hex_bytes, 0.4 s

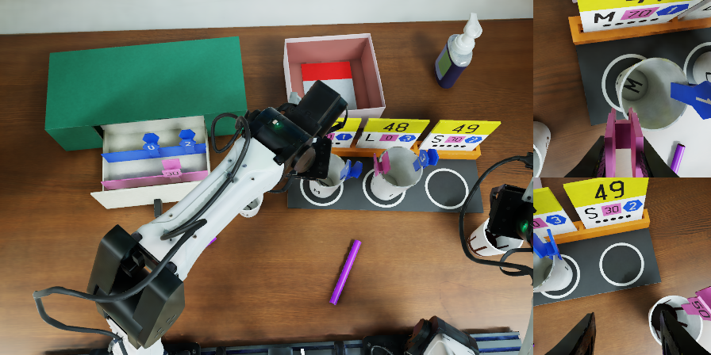R 386 658 217, 12 78 61, 98 1 -20, 37. L 79 731 308, 23 93 27, 97 -20 -16, 17. Camera 897, 1 93 36, 100 -1 0

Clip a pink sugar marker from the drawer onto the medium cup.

8008008008008008009CD7FA80780C81180E7F3E3F
